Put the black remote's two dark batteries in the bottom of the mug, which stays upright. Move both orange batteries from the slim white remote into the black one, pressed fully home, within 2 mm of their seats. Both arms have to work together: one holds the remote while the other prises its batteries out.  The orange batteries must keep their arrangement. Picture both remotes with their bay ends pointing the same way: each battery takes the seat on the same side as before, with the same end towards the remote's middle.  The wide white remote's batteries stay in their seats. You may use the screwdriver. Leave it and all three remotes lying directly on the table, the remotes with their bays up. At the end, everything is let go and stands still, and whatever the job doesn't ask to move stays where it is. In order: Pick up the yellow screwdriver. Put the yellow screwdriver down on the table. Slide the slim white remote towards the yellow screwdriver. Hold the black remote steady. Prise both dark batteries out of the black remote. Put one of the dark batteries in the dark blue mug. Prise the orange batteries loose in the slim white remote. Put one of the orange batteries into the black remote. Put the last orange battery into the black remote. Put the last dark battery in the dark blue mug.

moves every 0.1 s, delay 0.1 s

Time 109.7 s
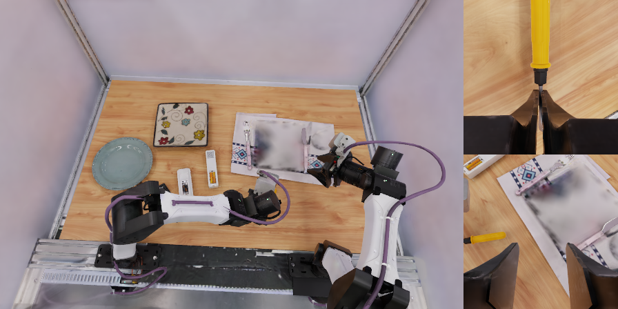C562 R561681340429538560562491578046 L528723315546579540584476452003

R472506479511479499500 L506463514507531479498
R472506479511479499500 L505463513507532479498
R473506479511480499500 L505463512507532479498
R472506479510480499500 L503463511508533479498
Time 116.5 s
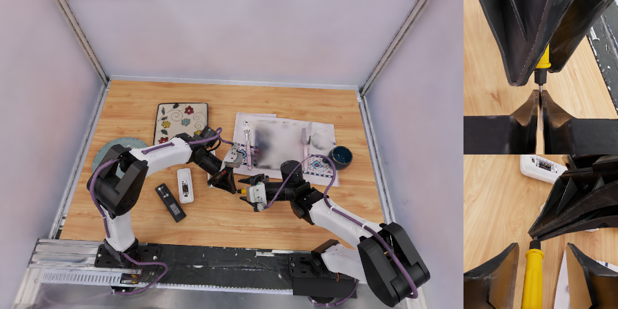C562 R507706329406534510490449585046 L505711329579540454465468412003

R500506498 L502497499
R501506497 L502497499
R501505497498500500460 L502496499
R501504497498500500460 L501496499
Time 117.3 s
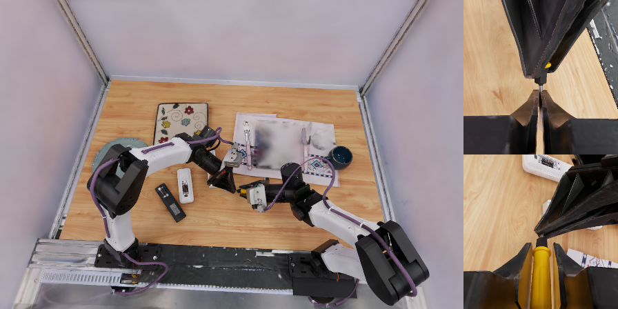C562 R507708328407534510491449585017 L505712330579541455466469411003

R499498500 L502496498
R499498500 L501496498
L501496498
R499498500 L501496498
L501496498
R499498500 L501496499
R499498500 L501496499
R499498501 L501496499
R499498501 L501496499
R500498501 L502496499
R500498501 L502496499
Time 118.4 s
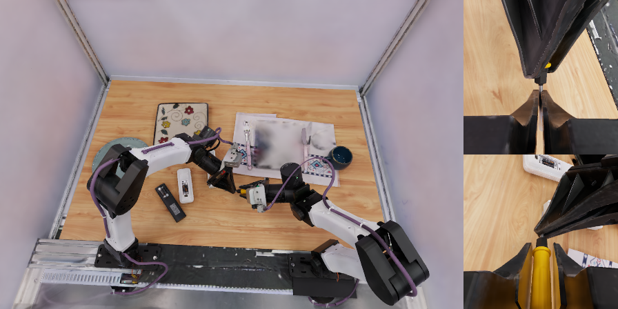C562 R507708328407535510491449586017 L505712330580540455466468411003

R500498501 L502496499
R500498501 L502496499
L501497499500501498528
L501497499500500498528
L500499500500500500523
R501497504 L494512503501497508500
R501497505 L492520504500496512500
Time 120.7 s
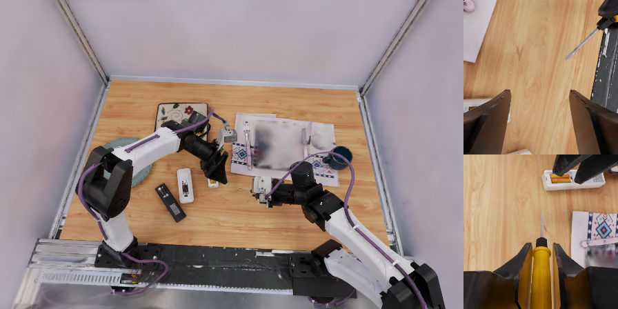C562 R518700326417549525510468594017 L496707342577561479521446418062

R515500493489513491490 L480509535497473522500
R515500493489513491490 L479512534496473522500
R515501493489513492490 L478516534495473523500
R515501492489513492490 L477518533494473524500
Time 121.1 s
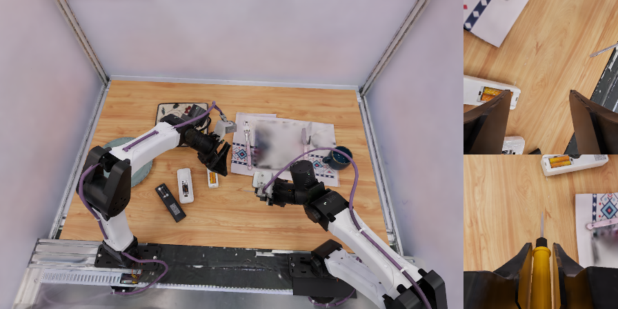C562 R521699325423557529518476595017 L494706348569571490544447427062

R515500492489513492490 L477518533495473524500
R515499492489513492490 L476517532495473524500
R516498492490513492490 L476517532495473524500
R516499492490513492490 L475517532495473524500
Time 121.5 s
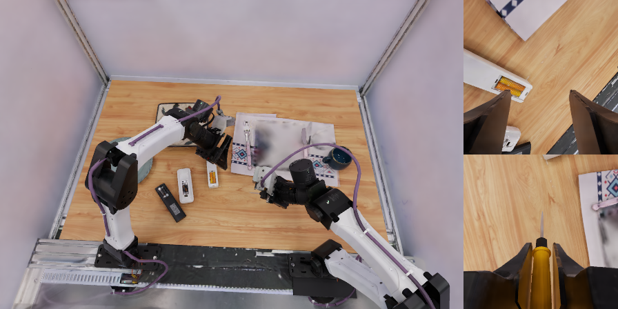C562 R524697323430564532528484595017 L492709354557582497566452443062

R516500491490513491490 L475518531496473524500
R516500491490513491490 L474518529495473524500
R515500491490513491490 L473518529495473524500
R516502491489513491490 L474517529496474524500
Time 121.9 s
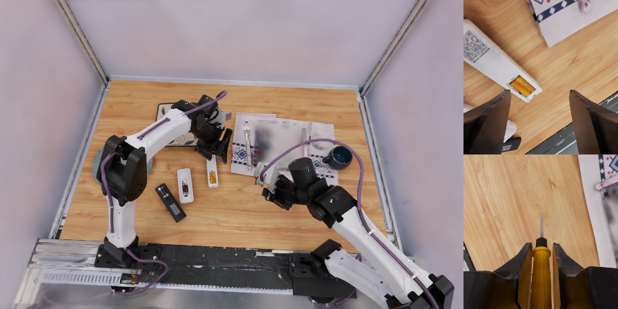C562 R527695321437570534538490592017 L490712360543590501583460462062

R516504490489513491490 L473518528496474524500
R516504489489513491490 L472518526495474525500
R512504491492510493490 L474514521497480521500
R508507494492509493490 L474514519497481520500
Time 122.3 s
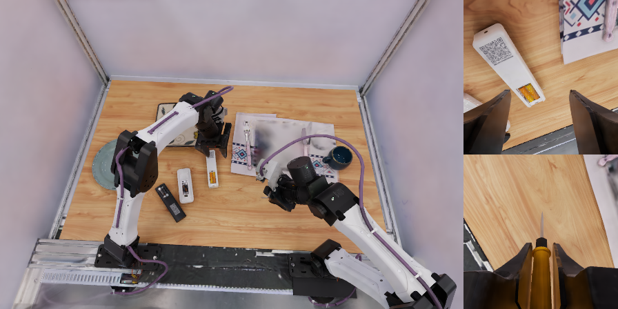C562 R530695319445577533547496588017 L489715367528596501594472482062

R505510497493508493490 L474513516498483519500
R503510499493508493490 L475513518498483519500
R503507499496506495490 L476512515500487516500
R502505500497506496490 L476513514499488516500
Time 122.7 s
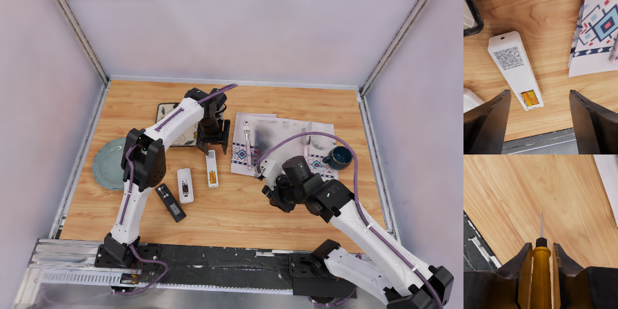C562 R531697318451582531553500585017 L488717370519598500598481495062

R501504501497506496490 L476512513499488516500
R500505501496506495490 L478512516500487516500
R499506502496506495490 L478514515499487517500
R501505501497505496490 L477512512499489515500
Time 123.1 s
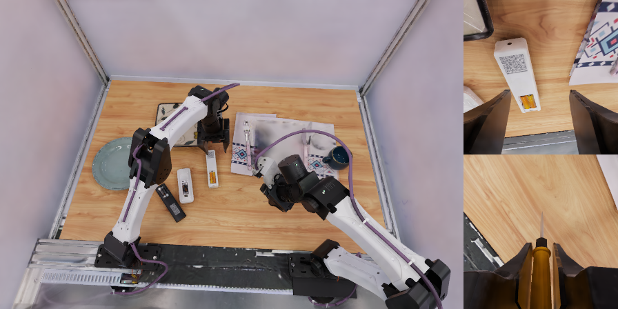C562 R530698319455584530557502582017 L487719372512599498599488504062

R502503500499504497490 L478509511501492513500
R502501500500502497490 L477507507502494512500
R502501500 L478505508503496511500
R502501500 L479506509503497510500
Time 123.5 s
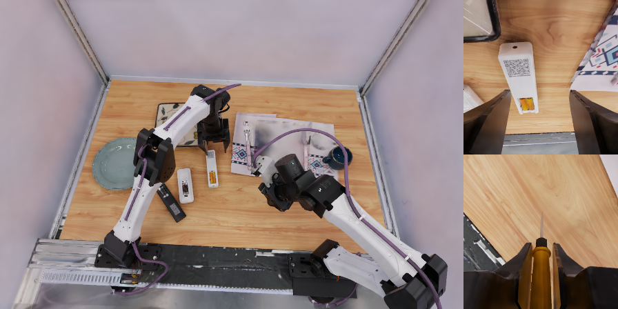C562 R530699319456585530560503580017 L487720372508600496599492510062

R503501500 L480506509503497509500
R502501499 L482505509503498508500
L485505507503498507500
L490504504502499506500
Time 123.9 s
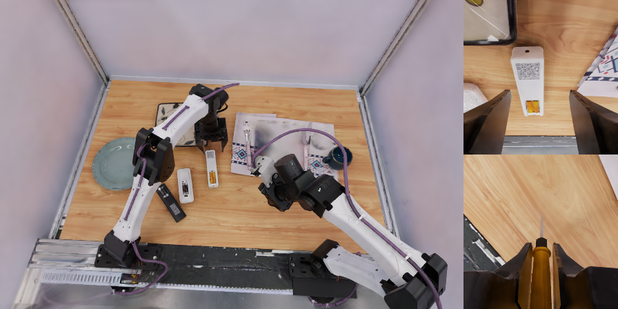C562 R530699319458586530560501580017 L483721374504600497599496512062

L495504502501500504500
L498503500
L500502499
L502501499
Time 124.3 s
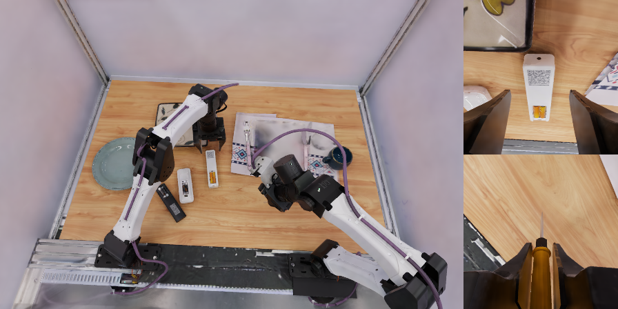C562 R531699319459586530560501580017 L481722375499600499599501513062

L502499499
L503499499
L502499499
L502499499
L502499499
L502499499
L502499499
hold
L501506498498500499500
L500512497497500499500
L500517496495500499500
L501521495494501498500
L501522496493501498500
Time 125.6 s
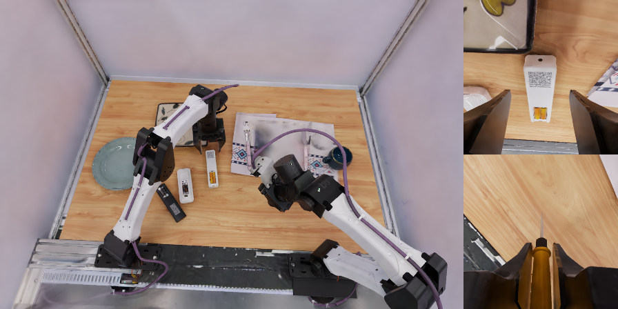C562 R531699319459586530560501580017 L481723374499600497599501513062

L501517498495500498500
L500514500496500498500
L500510501497500498500
L500510502497500497500
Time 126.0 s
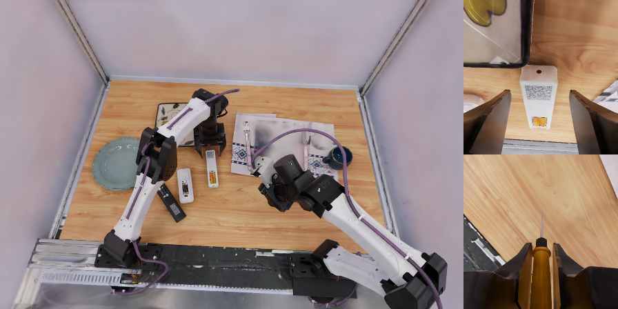C562 R531699319459586530560501580017 L481728373499600492599502513062

L499510503497500497500
L499508504498500497500
L499504505
L500501505
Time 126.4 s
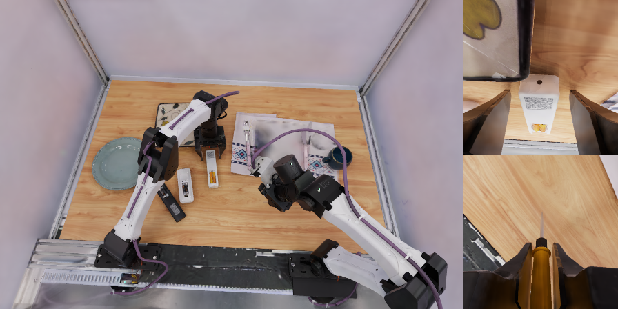C562 R531699319459586530560501580017 L481731372499599489599503513062

L500500505
L500500505
L500500505
L500500505
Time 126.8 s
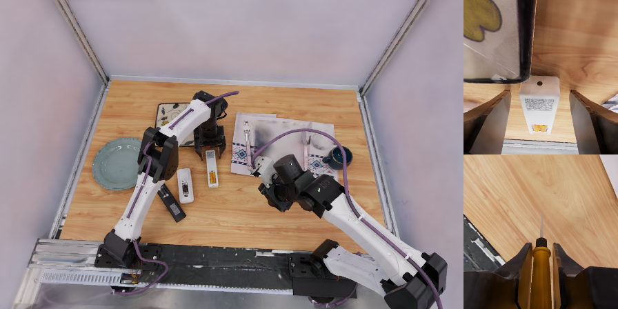C562 R531699319459586530560501580018 L481732372499599488599502513062

L501500504
L501500503
L501500501500501500462
L501501500500500500462
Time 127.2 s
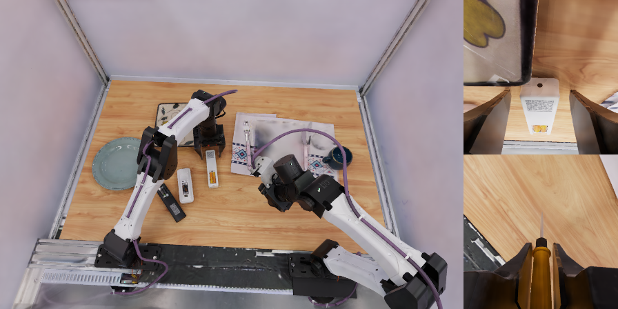C562 R531699319459586530560501580017 L481731373501599489599500513057

L500501499499500500473
L499501498499500501490
L499500498499500501490
L499500498499500501490
L499500498
L499501498
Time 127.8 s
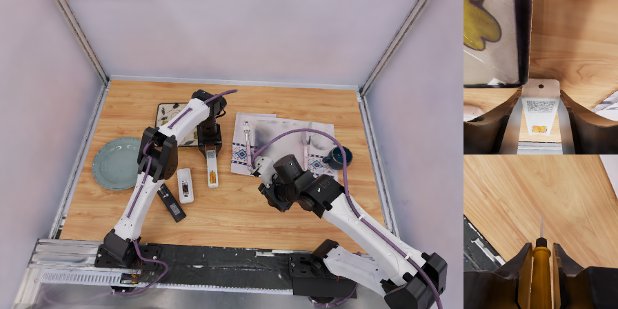C562 R531699319459586530560501580017 L481731374502599489599500513035

L499500498
L499500498
L499500498
L499500498
L499500498
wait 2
L503496490500496500490
L507491481500492500490
L512490473500485500490
L516488471501478500490
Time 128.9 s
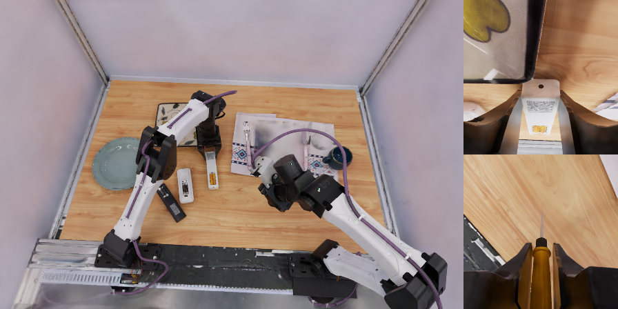C562 R531699319459586530560501580017 L480731371500599487599502516035

L524487473503474499490
L529487476505471497490
R498502502 L531487478506469496490
R495504504499500499490 L531487480507468496490
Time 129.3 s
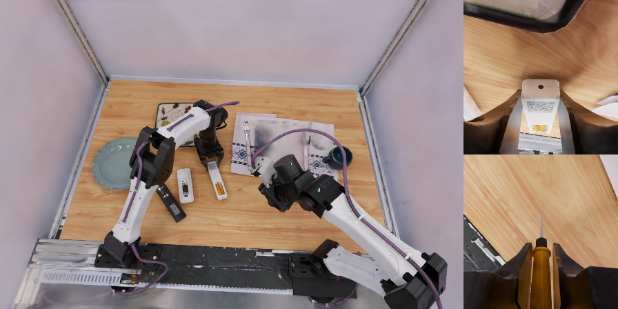C562 R531699319459586530560501580017 L483731360498599484593507537035

R492507507498500498490 L532487481507468495490
R489508509498500498490 L532488481507468495490
R488508510498500498490 L531489483507469495490
R488506509 L529490486506472494490
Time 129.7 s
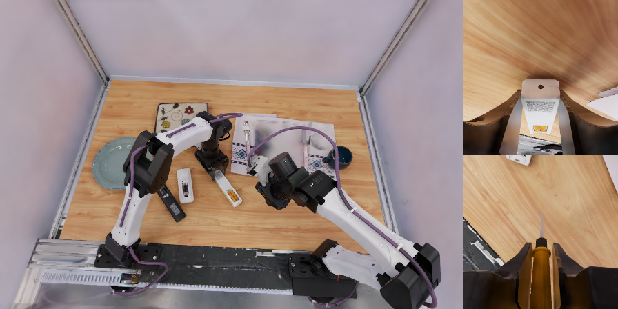C562 R529702320461588527560502580017 L489731351500599486579508560035

R490504508 L526491490506475494490
R493502505 L520491496505482494490
R495501504500500500490 L517493499505487495490
R495501504 L515494499505491495490
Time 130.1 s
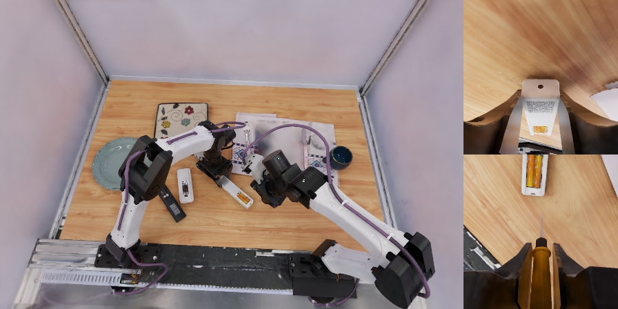C562 R526703322462589526560502580017 L493731346503599488566507575035

R496502504 L514496497505493496490
R496502502 L513497495505494496490
R497501502 L513498494504495496490
R496501502500500499490 L511500493504495497490
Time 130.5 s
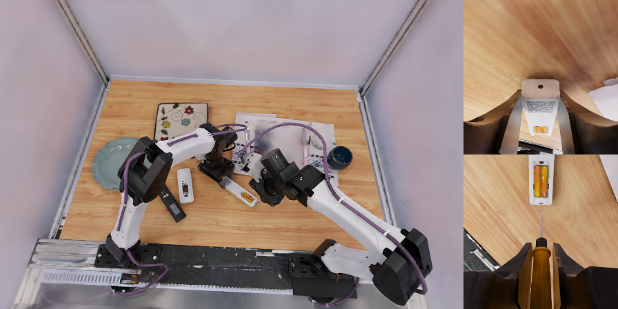C562 R526704323462589525560503580017 L496731345505599490561505579035

R496502502 L510500494503496498490
R497501502 L508500494503497498490
L507500496503498498490
L505500497502499498490
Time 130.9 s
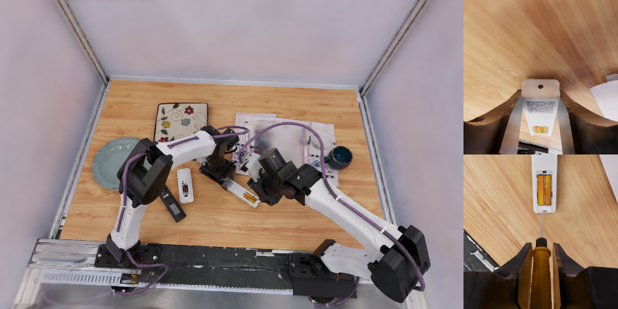C562 R525704323463589525560502580018 L497731344507599491558503581035

L504500497
L504500497
L504500497
L504500497
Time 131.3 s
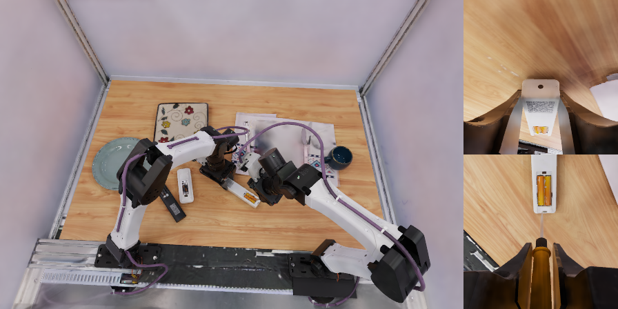C562 R525704323463589525560502580017 L497732344507599492558503582035

L503500498
L502500499
hold
hold
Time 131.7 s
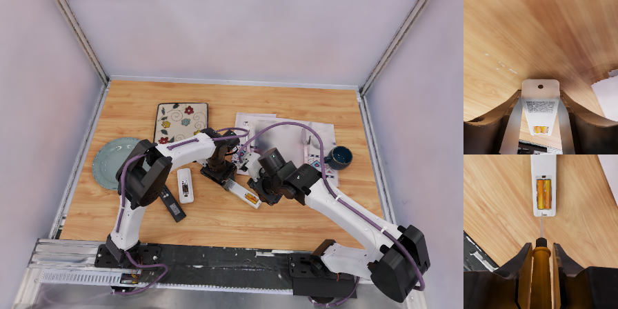C562 R525704324463589526560502580017 L498732343508599493558501582035

hold
R497504503499499500490
R495507506
R494509508499498500490
R496507506
R497505505
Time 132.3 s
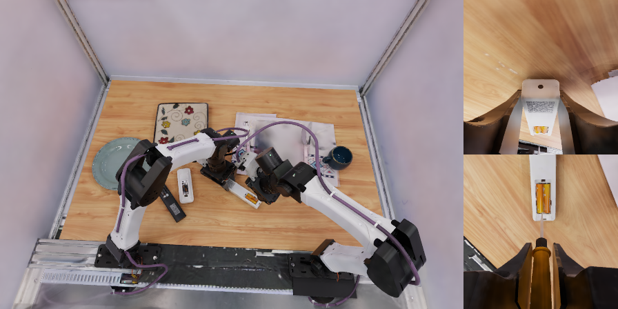C562 R524706325464590524560502580017 L498732343508599493558501582035

R498506504501497501490
R499508504500497501490
R500511503499497500490
R501513501499497500490
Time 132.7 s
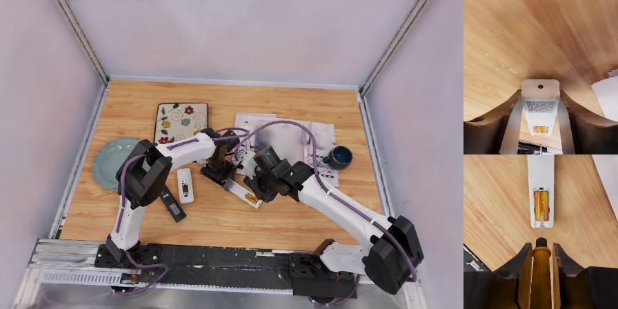C562 R522707327463589526559502581017 L498732343508599493558501582035

R501512499498497500490
R503510497498497500490
R504510495497498499490
R505510494497498499490
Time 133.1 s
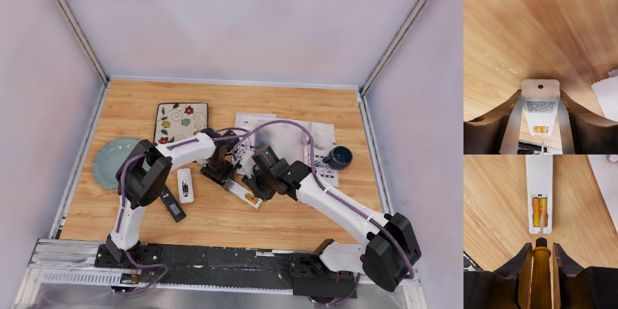C562 R521708328462589526558501581017 L498732343508599493558501582035

R505510494497498499490
R505509494497498499490
R505508495497498499490
R504505497
